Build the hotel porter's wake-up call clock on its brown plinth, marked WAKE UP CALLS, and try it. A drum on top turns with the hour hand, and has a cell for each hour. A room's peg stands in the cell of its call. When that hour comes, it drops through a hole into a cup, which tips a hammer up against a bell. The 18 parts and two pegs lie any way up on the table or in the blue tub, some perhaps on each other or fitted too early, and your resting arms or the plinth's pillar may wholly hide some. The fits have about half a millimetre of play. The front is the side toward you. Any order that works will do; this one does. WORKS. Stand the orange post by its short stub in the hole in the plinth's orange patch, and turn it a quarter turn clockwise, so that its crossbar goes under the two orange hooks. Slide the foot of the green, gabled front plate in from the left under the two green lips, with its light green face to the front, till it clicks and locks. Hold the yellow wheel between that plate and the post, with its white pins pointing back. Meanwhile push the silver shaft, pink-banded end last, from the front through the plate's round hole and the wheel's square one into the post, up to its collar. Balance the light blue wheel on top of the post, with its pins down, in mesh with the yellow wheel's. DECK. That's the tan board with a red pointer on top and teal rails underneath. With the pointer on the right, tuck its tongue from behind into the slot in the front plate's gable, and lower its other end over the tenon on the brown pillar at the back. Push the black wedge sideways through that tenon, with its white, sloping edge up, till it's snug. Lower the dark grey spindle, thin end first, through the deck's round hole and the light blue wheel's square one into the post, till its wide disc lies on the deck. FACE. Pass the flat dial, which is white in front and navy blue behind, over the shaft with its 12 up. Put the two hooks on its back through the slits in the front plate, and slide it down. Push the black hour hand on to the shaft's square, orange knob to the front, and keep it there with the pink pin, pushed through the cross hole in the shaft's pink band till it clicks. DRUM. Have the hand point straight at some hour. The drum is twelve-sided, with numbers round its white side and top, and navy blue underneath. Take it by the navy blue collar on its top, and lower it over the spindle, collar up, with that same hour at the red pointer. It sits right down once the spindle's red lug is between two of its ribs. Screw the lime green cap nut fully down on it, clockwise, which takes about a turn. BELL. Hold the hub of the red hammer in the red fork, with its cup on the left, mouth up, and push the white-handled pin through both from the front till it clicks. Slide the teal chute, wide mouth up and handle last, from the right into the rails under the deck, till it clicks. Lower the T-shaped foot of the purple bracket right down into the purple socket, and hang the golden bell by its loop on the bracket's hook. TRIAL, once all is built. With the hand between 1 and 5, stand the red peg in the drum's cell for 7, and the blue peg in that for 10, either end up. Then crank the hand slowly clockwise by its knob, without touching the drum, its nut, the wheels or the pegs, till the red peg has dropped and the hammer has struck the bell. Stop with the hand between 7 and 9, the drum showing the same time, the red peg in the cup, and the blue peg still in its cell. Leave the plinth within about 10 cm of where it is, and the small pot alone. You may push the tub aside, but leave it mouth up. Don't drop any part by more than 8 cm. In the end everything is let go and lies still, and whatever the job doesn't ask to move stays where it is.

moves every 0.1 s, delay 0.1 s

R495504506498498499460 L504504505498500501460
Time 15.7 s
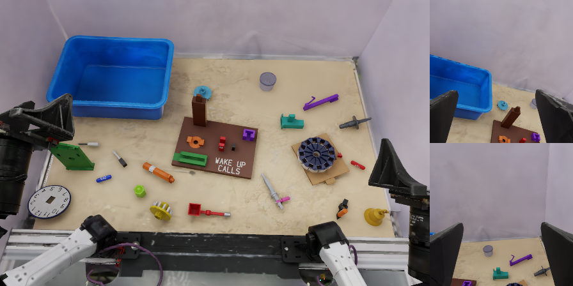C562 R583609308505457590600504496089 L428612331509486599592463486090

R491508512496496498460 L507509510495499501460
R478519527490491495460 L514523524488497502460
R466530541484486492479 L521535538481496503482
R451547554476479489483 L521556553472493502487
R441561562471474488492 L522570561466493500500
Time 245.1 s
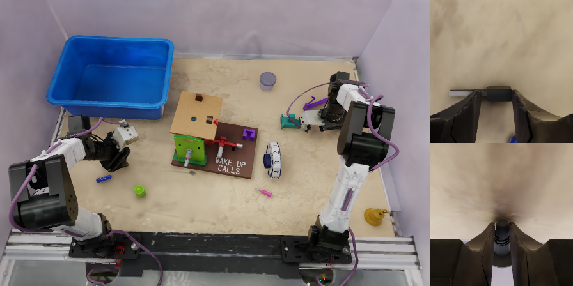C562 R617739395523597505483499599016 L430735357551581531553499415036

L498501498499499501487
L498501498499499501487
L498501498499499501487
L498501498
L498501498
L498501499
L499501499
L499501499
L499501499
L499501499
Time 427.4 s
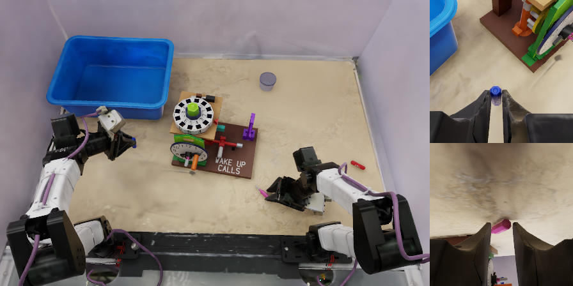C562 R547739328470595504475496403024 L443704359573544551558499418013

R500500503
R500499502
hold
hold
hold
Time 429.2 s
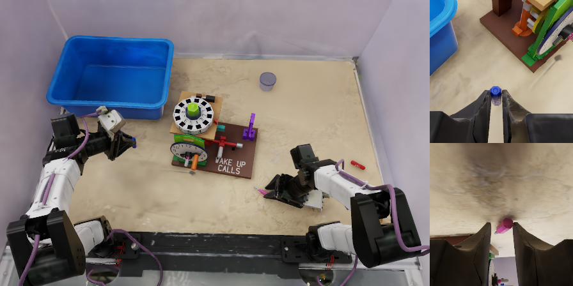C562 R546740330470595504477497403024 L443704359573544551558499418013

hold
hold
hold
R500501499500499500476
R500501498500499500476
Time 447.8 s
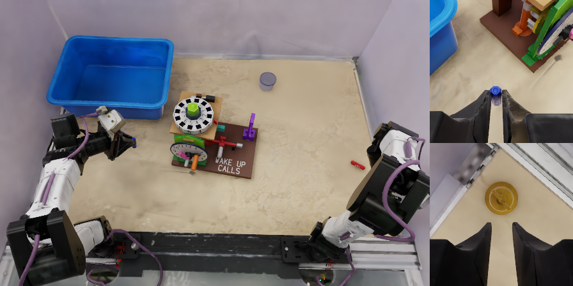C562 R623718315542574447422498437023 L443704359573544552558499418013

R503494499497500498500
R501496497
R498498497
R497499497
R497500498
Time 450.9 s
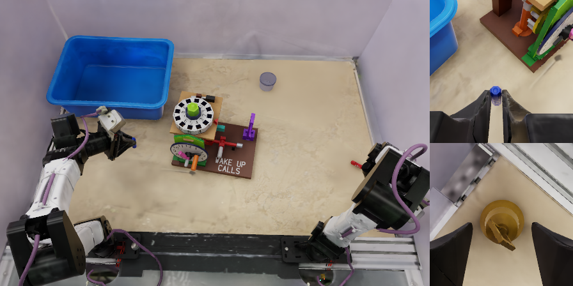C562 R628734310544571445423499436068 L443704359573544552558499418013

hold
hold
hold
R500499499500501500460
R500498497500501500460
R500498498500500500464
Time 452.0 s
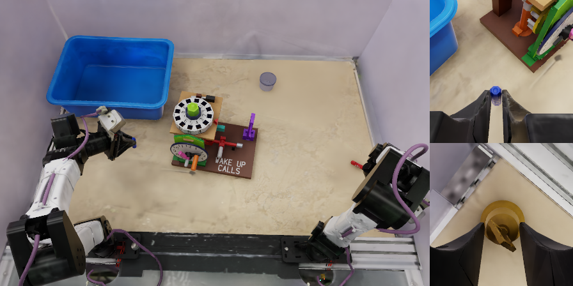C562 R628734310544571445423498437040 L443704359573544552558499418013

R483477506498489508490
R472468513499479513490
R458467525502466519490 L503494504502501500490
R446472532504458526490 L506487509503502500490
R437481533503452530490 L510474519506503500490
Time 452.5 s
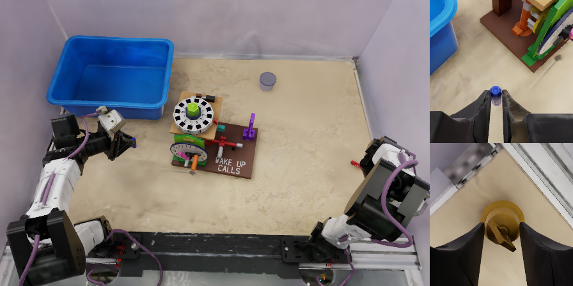C562 R622726313548575454437493422040 L443704359573544552558499418013

R432488532502448532490 L513461529509504501490
R429491532503443530490 L516451536512505501490
R428491533504440529490 L517449538513504502490
R428491533506437525490 L518454536512503502490
R428492532506435523490 L519458535512503503490
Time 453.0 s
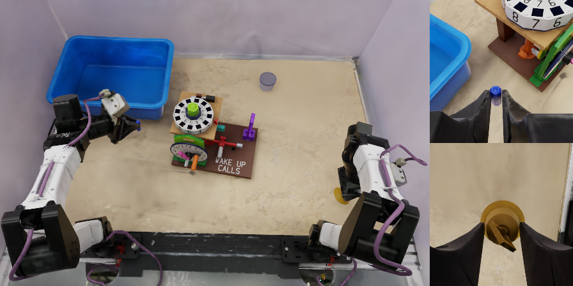C562 R601721325543590488501486401040 L448692368577539550552508415013

R428492534509434520490 L521461534512504503490
R428491535512433518490 L522463534512504504490
R427489537515433515490 L524465532511504503490
R426487537518432513490 L527468530511504503490
R425485535520433511490 L529472526508504502490
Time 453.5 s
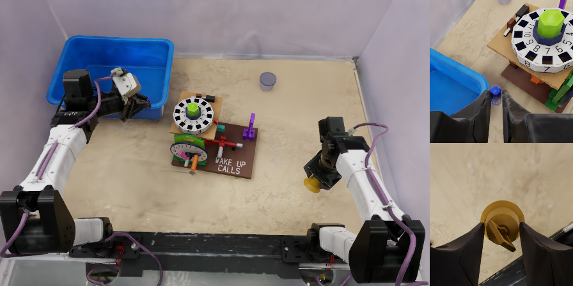C562 R579719336521595521573499432040 L457681378580535548544519412013

R424483534522434510490 L531475524506504501490
R426482532524437509490 L532479519502504498490
R427481530525440508490 L532483515499504497490
R431481528526446507490 L531488510495503495490
R433479527526450506490 L531491508492502494490
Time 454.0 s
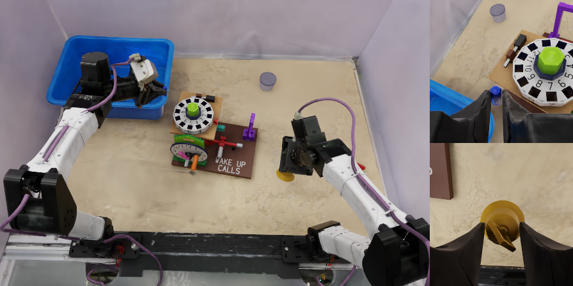C562 R557716344491590543600510501040 L469676384585534541536521409013

R435479528526455506490 L529494505490502494490
R436480528525460506490 L528495504490502494490
R440483529522466506490 L525497502490502495490
R443484529520471506490 L524499501490502495490
R451483529517477506490 L520498501493502496490
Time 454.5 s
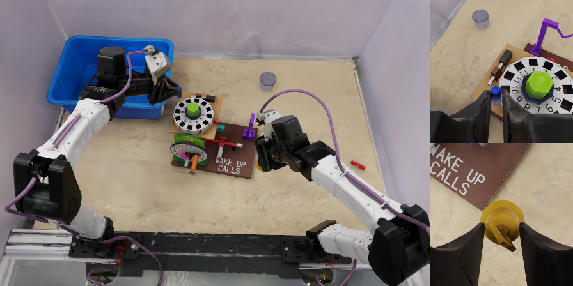C562 R540715352470581551588503547040 L478677385588534532532506406013

R455481529516480507490 L517498501495502497490
R461477527514484508490 L512494501498501498490
R464474525513487509490 L509491502
R467473520511489510490 L507489502
R470474515509491510490 L506489502
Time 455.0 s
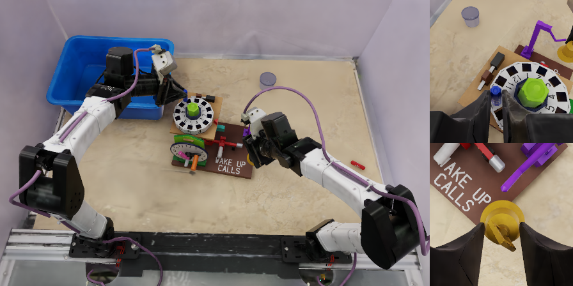C562 R534717357466578552580496559040 L482679384589535529531498405013

R473476512508492510490 L506490502
R474477510507493510490 L506490502
R474477510507493510490 L505491502
R474477510507493510490 L503495502
R476479509506494509490 L501498502
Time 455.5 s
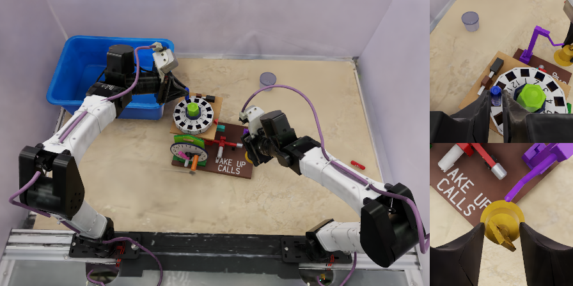C562 R532715359463577553579495562040 L483677384590534528531499405013

R483484507505496507490
R491492504503498504490
R497498501
hold
R501502499
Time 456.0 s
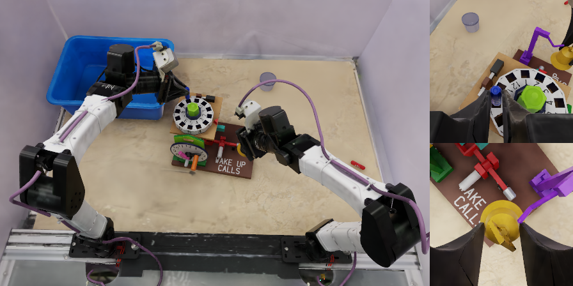C562 R527710361455570555576497565040 L483677385590534529531499405013

R502503499
R502503499
R502503499
R502503499
R502503499
R502503499
R502503499
R504504501
R506505503499500499490
R506507505
R507509508
R505509509
R505508510
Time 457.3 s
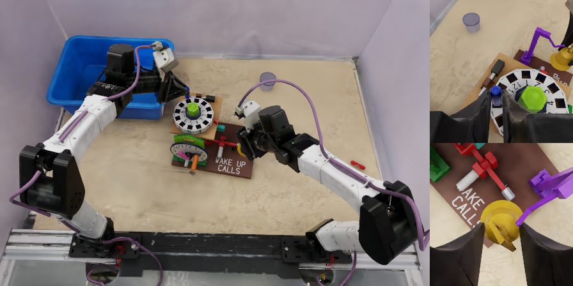C562 R527711362456571554576497565040 L483676385590534529531499405013

R503507510
R503506510
R503506510
R503506511
R502506511
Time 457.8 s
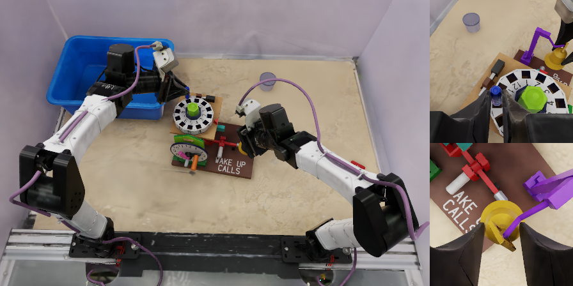C562 R528714365456572554576497565040 L483676385590534529531499405013

R502507511
R502506511
R502506511
R502505509
R501505507
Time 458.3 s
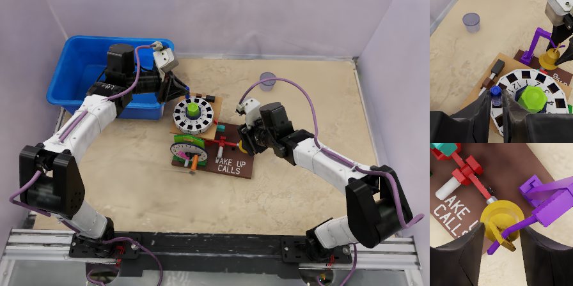C562 R529717368457572554576497565040 L483676385590534529531499405013

R501503504
R502502503
R503502501
R503502501
R503502500
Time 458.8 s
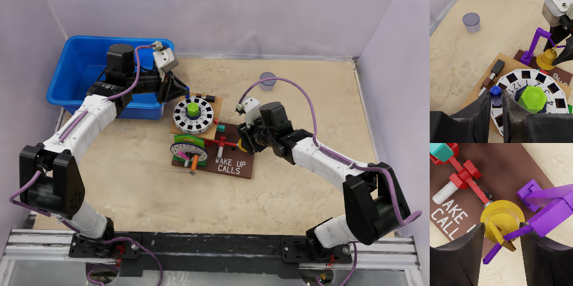C562 R529718370456571555576497565040 L483676385590534529531499405013

R503502500
R503502500
R501502500
hold
hold
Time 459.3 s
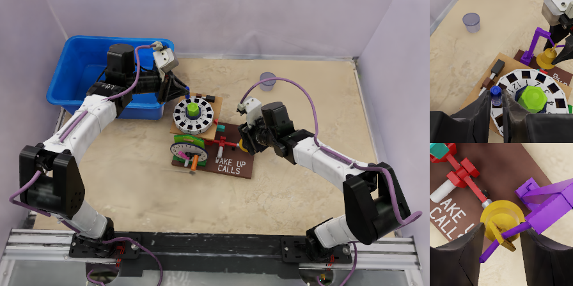C562 R529718370455571554575497566040 L483676385590534529531499405013

hold
hold
R500500500500500500525
R500500499500500500525
R500500500500500500523
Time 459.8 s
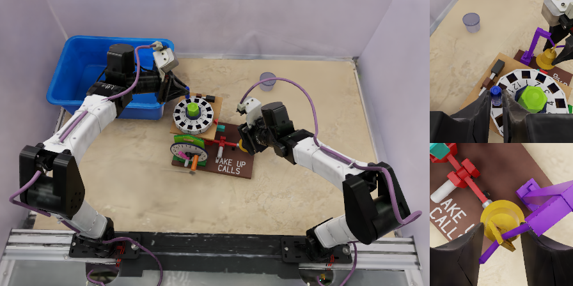C562 R529718370455571554575497566051 L483676385590534529531499405013

hold
R501501498
R501501498
R501501498
R501501498
R501501498
R505499493498499499500
R508497489
R513494483498497499500
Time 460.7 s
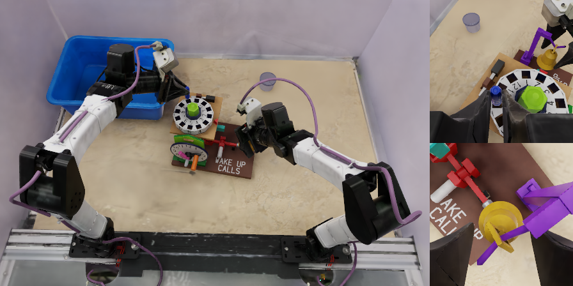C562 R529719370455571554575498566064 L483676385590534529531499405013

R517491479498495498500
R523492475498493496500
R526496473497492495500
R536500473495492491500
R543502473494493488500
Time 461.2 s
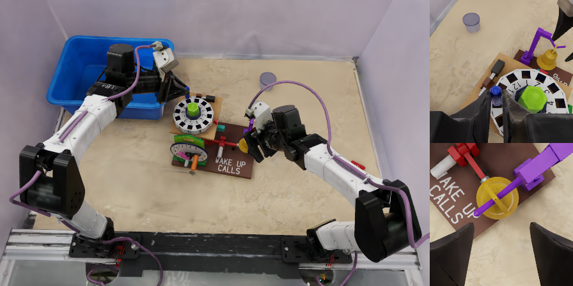C562 R536716364454572552572496569064 L483676385590534529531499405013

R554500479492496485500
R562498482491499483500
R571498489487503480500 L499502500
R576496495485506478500 L497504501501500499490
R583499500482504474500 L499507500
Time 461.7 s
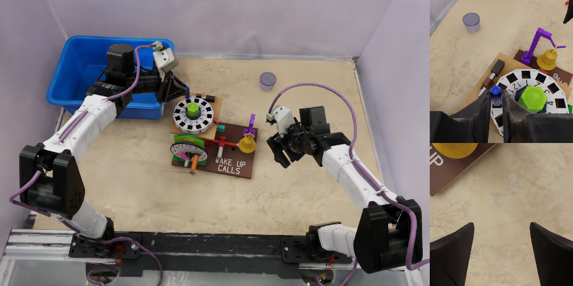C562 R558716359468583546572490568064 L483676385590534529531499405013

R589506499478502470500 L501509500500501499490
R589511496475495468500 L501513498
R587510494474489469500 L500517498
R579508493475485473500 L500519497
R574506494476484476500 L500520497
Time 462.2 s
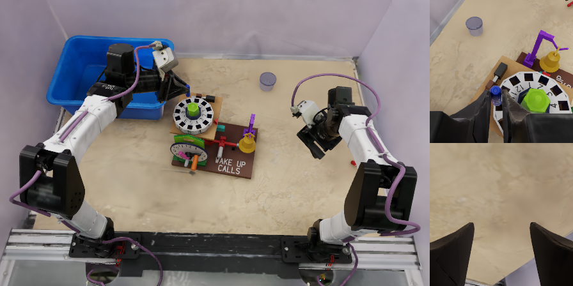C562 R590719363497597525570484570064 L483676386590532530531502405013

R565506493478484481500 L500521497
R559507492479486485500 L500522497497501500490
R550509490481488490500 L500523496497501500490
R543511488482490493500 L500524497497501500490
R533511487484492496500 L500525497
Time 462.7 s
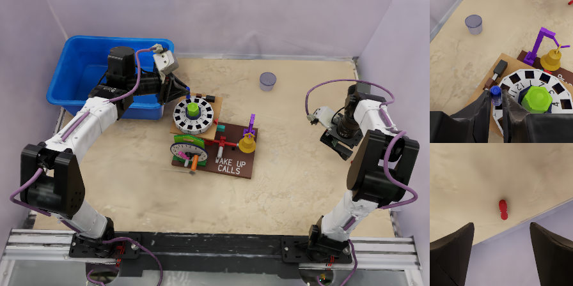C562 R612724363512599506557488581064 L483678386590532530531502405013

R526511487486494498500 L500525497
R518508488489496499500 L500525497
R513505489491497499500 L500523497
R508501491493498499500 L500520497
R505498493494499499500 L499520496497501500490
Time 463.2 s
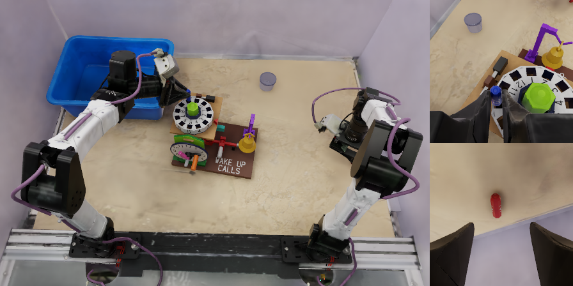C562 R620730361513599496553496585064 L484681386590531530531503405013

R503497493494499499500 L499520496496500500490
R503496493495500499500 L499520496495500500490
R503496493495500499500 L499520496495500501490
R503496493495500499500 L499520495494500501490
R502496493495500499500 L498519495494500501490
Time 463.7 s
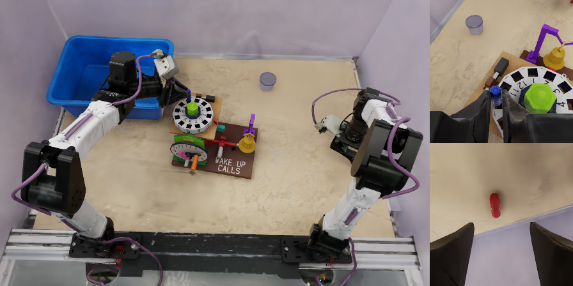C562 R621730361514599495552497585064 L484681386590530530531504405013

R501498493496500500500 L498518495494500501490
R500499494497500500500 L498518495493500501490
R499500497 L498518495492500502490
L498517495492500502490
L498517495492500502490
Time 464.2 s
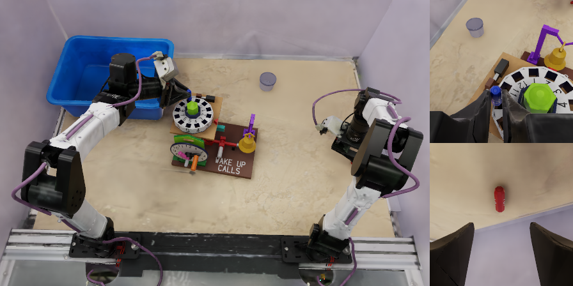C562 R621729359514599491552500586064 L484682386591529530530506405013

L498516496493500502490
L498515496493500502490
L499516495493500502490
L499516495493500502490
L499516495493500502490
L498516496493500502490
L498516496493500502490
L498516496493500502490
L499516495493500502490
L499515495493500502490
R497504502501500501472 L498512495493500502490
R493509503501500501472 L498509496493500502490
R493514503501500501479 L498505496493500502490
R494519501 L499501495493500502490
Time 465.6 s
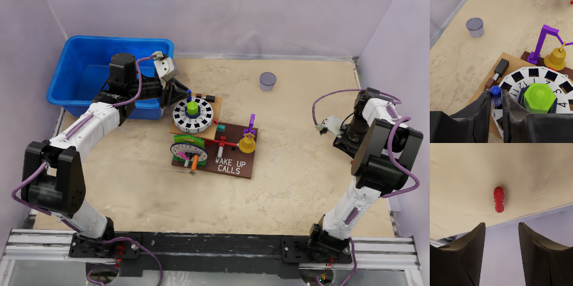C562 R622729359514599491552500586037 L484682386591529530530506405013

R494522499 L499498496493500502490
R495523498 L498495496494500501490
R495521499 L499486501
R495518499 L501471501504501498490
R495515499 L502468501505501498490
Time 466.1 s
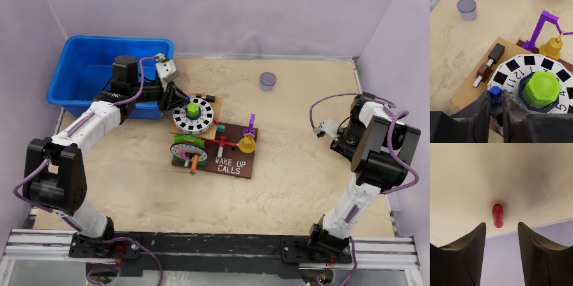C562 R621735360514599491551500586036 L483687385589536528531496405013

R495513499 L502467501505501498490
R495510498 L502468501506501497490
R495508497 L503468501507502497490
R494506496 L503468501507502497490
R494505497 L503468501507502497490
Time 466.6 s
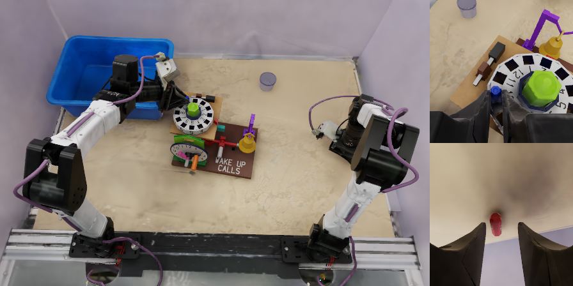C562 R622738360515599492551499586036 L483687385589537528532495405013

R494505496 L503469501507502497490
R495504497 L503471502508502497490
R496503498 L504472502508502496490
R498501500 L504474502508502496490
L503477502508502497490
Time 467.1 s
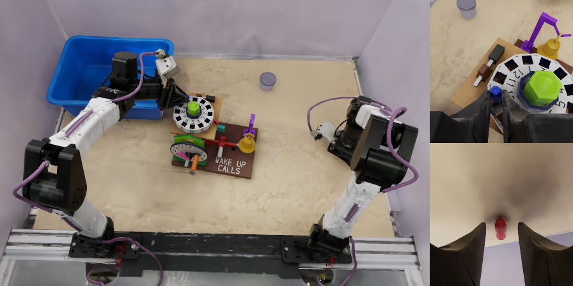C562 R620739360514599491552500586036 L483685384589537527532494405013

L502482502508501497490
L502488503506501498490
L501495503504500499490
L500502504
L499504504
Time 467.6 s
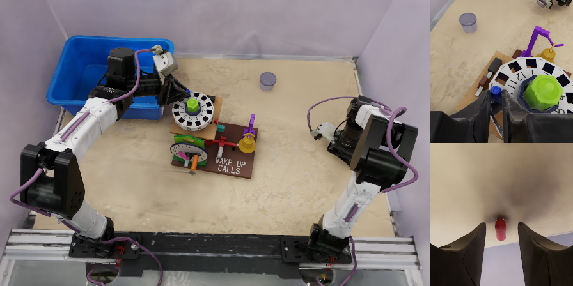C562 R620739360514599492552500585036 L483679384591532527529498404013

L499505504
L499505503
L499506503
L498509501497499502490
L498511499496499502490
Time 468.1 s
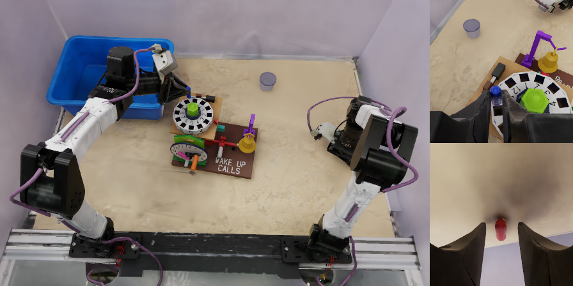C562 R620739360514599492552500585036 L484677385591530529529502404013

L498511499496499502490
L498511499496499502490
L498511499496499502490
L498510500497499502490
L499508501
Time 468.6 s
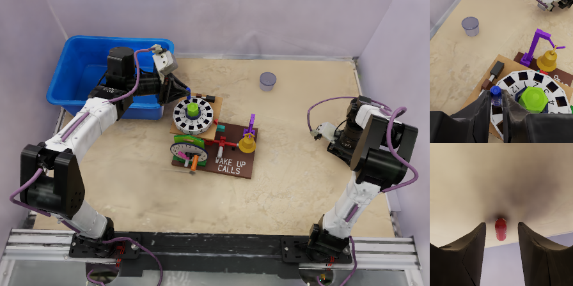C562 R620739360514599492552500585036 L484678385591531528529501404013

L499506501
L499505502
L500504502
L500503501
hold
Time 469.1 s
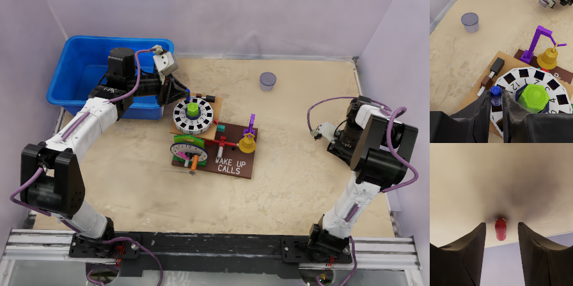C562 R620739360514599492552500585036 L483679385590533528530499405013

hold
hold
hold
R500500499500500500464 L499500499500499500490
R500500499500500500464 L498500499500498500490
R500500499500500500476 L497500498500497500490
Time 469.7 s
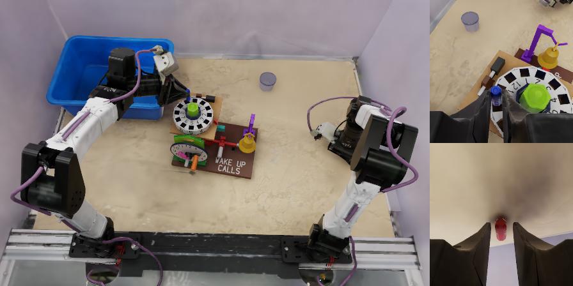C562 R620739360514599492552500585019 L483680385590533528530499405013

R500500499500500500488 L496501497500496499490
R500500499500500500488 L497500497500497499490
R500500499500500500488 L498496497
L498493498
L498492498
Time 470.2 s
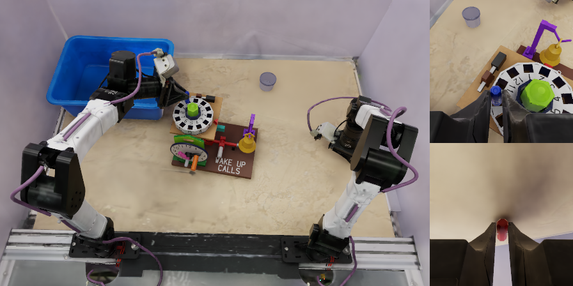C562 R620739360514599492552500585013 L483682385589534530532499405013

L499491498
L499492498
L500493498
L500496499
hold
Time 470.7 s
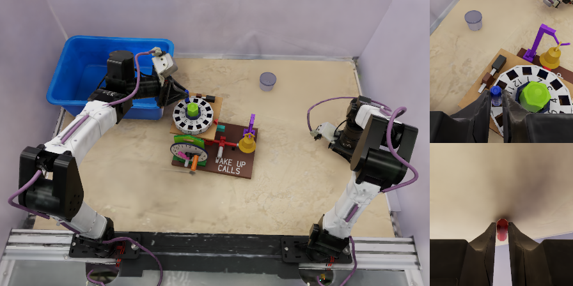C562 R620739360514599492552500585013 L483680384589533531533500406013

L500502500
L500503500
L500503500
L500502500
hold
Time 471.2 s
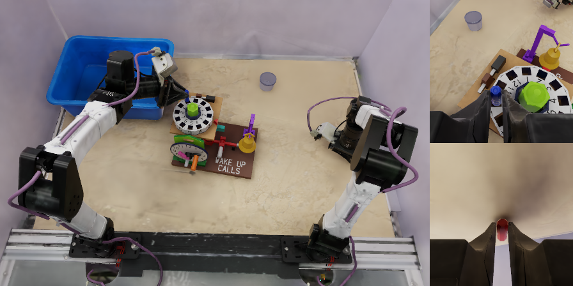C562 R620739360514599492552500585013 L483680384589532532533499406013

hold
L500502500
L500502501
L500503501
L501504501
L501506501
L501507501
L500508501
L500509501
L500508502
L500508502
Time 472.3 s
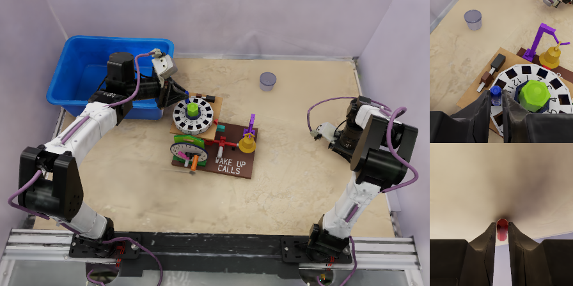C562 R620739360514599492552500585013 L483681384589532531533499406013

L501506502
L501506502
L501506501
L500506502
L500506501
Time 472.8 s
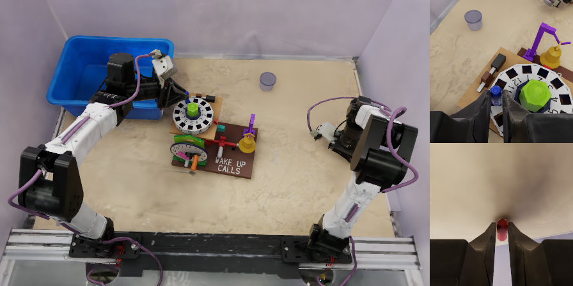C562 R620739360514599492552500585013 L483681384589532532533500406013

L500505501
L501503500
hold
hold
hold
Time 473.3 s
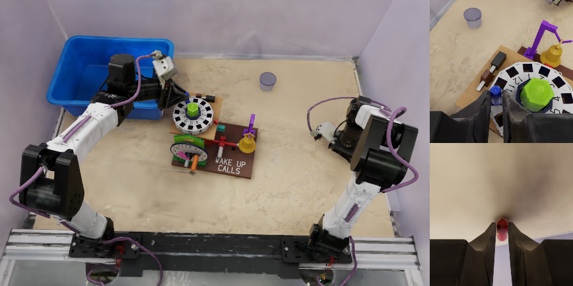C562 R620739360514599492552500585013 L483683384589533531533499406013

hold
L500502500
L500504500
L500507500
L500508501
L500508501
L500507501
L500504500
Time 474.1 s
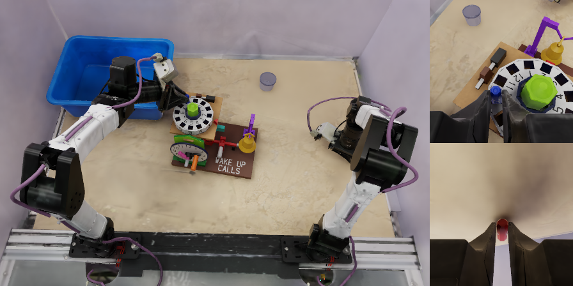C562 R620739360514599492552500585013 L483685384589533531534499406013

hold
hold
hold
hold
R497491499500501501490 L500499500501500500514
R495482498 L500499500500500500512
